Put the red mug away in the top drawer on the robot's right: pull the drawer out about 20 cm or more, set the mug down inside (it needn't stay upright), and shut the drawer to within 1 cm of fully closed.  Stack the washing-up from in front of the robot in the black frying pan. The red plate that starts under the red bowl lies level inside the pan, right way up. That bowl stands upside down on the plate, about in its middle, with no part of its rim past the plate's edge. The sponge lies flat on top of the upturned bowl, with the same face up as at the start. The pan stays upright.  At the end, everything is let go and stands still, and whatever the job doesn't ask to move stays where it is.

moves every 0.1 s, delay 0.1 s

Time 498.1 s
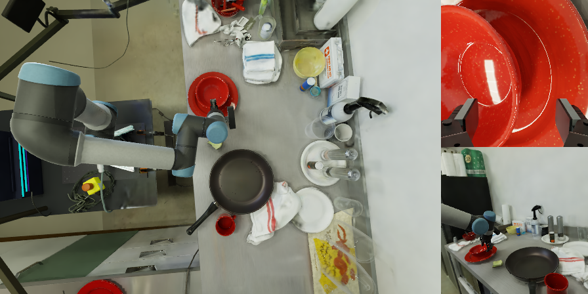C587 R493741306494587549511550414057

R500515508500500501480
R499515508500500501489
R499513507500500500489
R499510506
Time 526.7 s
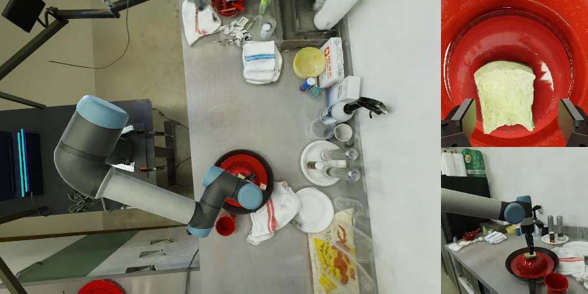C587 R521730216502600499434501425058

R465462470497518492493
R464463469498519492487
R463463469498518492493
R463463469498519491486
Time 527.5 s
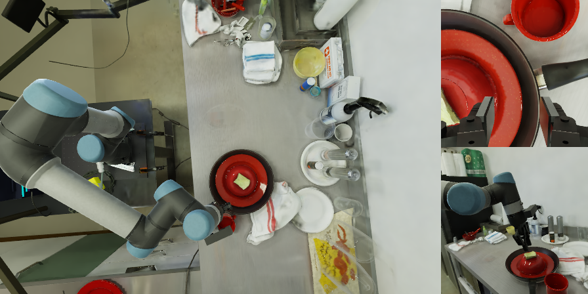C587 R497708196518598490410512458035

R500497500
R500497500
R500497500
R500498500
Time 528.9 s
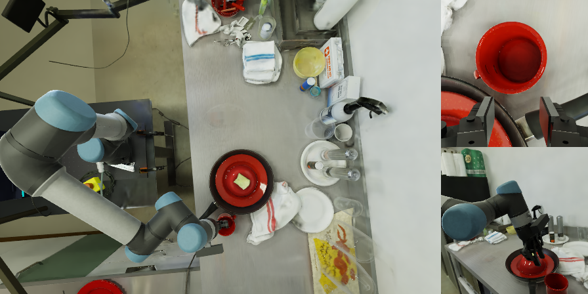C587 R493718175522596481404519482035

R463550426498530490500
R453552426498532489500
R444551428498533489500
R437550433497533488500
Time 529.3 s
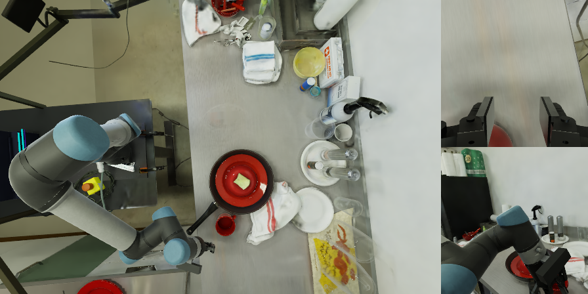C587 R479735149525591469407532518035

R430549439497534488500
R425546446496534487500
R421543454496533487500
R419538463495532487500
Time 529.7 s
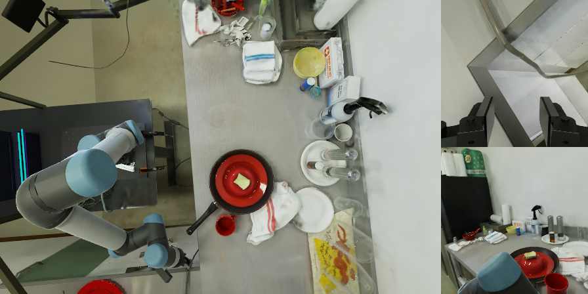C587 R453751127523585453428547551035

R420534472495531487500
R423529480495529488500
R427525487495527488500
R433521493496524489500
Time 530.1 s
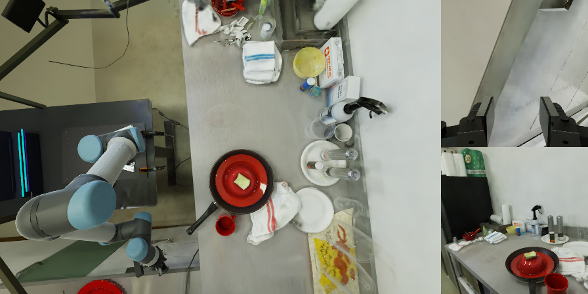C587 R425761116516578439461561568035

R441517498496521490500
R450513501496518492500
R460510503497514493500
R471508504498511495500
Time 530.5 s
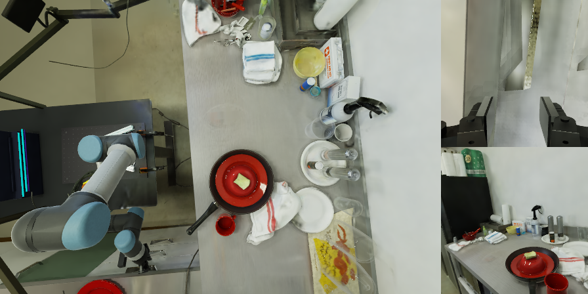C587 R404766115508572431487569571035

R482506504499506497500
R492505503500503499500
R497504502
R500504502
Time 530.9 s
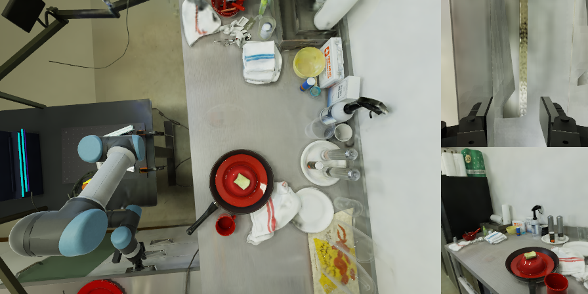C587 R398767116505570429495571570035

R500503501
R500503501
R500502501
hold
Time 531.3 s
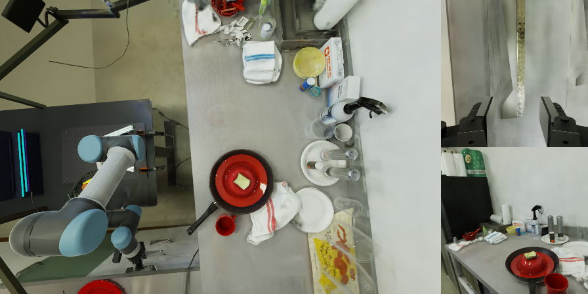C587 R398767116505571430495571571035

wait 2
R500505497498500500500
R500509495496500500500
R500512492495500500500
R499512492495500500500
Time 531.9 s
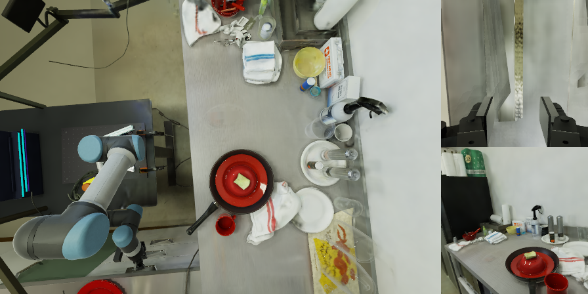C587 R398770115505569428495573569035

R499511491495500499500
R499511491495500499500
R500511491495500499500
R500512491495500500500
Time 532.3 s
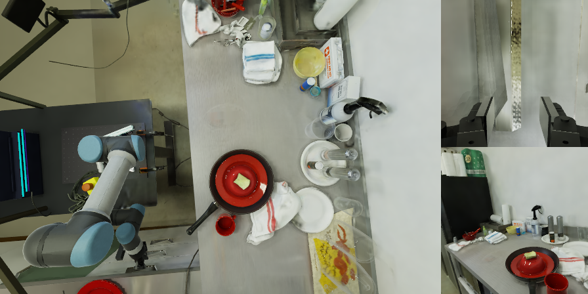C587 R398774112505564424496577564035

R499511491495500500500
R499510491496500500500
R500509491496500500500
R501509490497500500500
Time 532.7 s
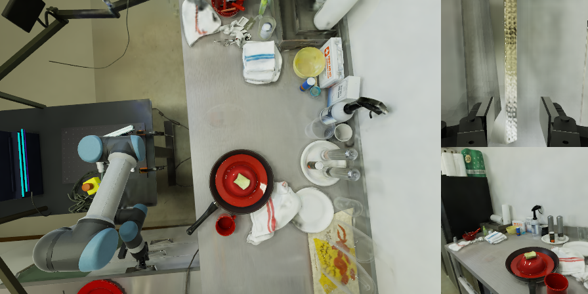C587 R398778109505560420496580560035

R501508490497500500500
R501507490497500500500
R501506492
R501505493
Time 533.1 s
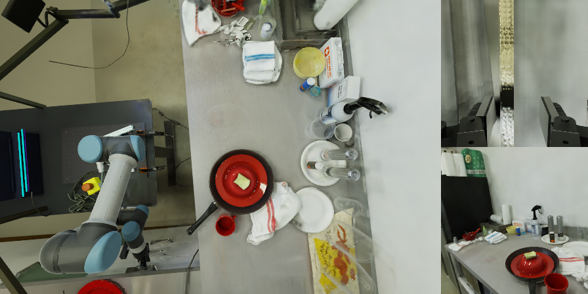C587 R398781106505557418496582557035

R501503496
R501502497
R501502500501500500500
R501502502503500500500
